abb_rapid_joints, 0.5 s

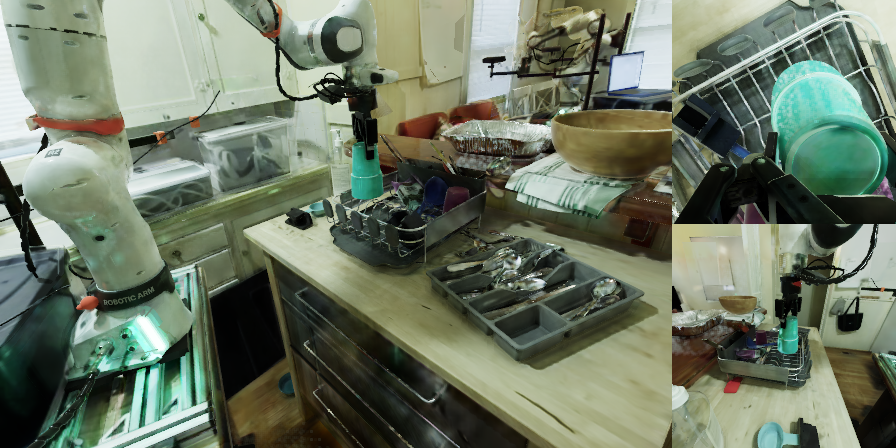R joints -1 10 17 -113 -4 123 28, 571 158 255, 0 0 -100, 18 98 0, 68. Camera 172 -641 486, 31 85 -43, 92 -39 -10
MoveAbsJ [-1.2,10.1,17.5,-112.9,-4.3,123.1,28.3], vmax, fine, tool0;
g_MoveTo 68.4;

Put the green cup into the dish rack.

MoveAbsJ [-1.3,13.7,16.9,-119.2,-6.1,133.1,29.3], vmax, fine, tool0;
g_MoveTo 28.8;
